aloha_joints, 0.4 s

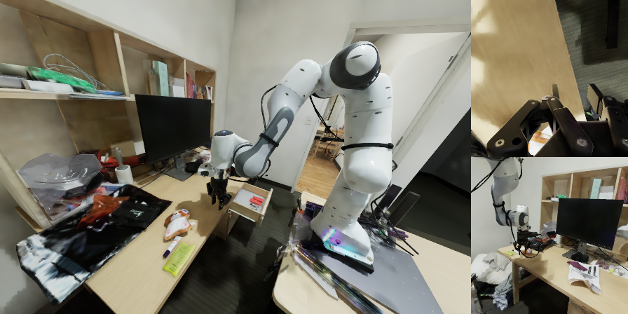R joints -10 21 34 -134 -22 151 -40, 461 227 87, 0 1 -100, -99 13 0, 43. Camera 180 600 554, 46 -79 -42, -83 -54 12
[-0.170, 0.358, 0.585, -2.346, -0.389, 2.637, -0.693, 0.49]

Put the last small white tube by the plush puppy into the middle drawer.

[-0.025, 0.471, 0.578, -2.166, -0.447, 2.537, -0.765, 0.49]
